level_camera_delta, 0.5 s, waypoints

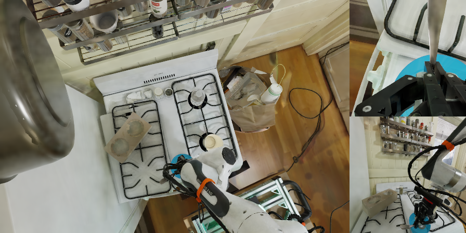R 16 1151 -132, -54 80 -26, -48 -3 88, 6. Camera 1232, 0 99 11, 100 0 0

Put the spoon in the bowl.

R488500502499498502494
